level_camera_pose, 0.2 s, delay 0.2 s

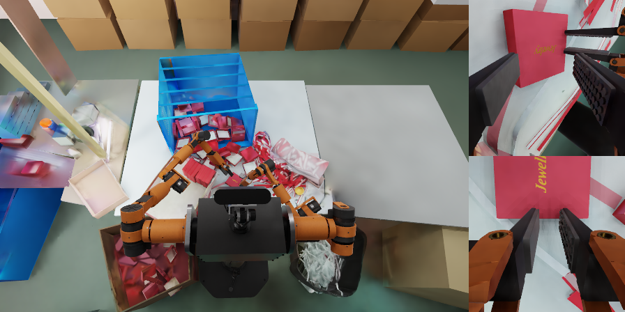R 79 1472 569, -23 96 17, 58 0 82, 19. L -5 1435 616, 56 73 -39, 60 -68 -42, 49. Camera 1507, 2 89 46, 100 -2 0
R520868392477596517558500582019 L499859404556573461560432458049

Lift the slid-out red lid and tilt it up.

R521868392477596516557500582020 L499859404556573461560432458050
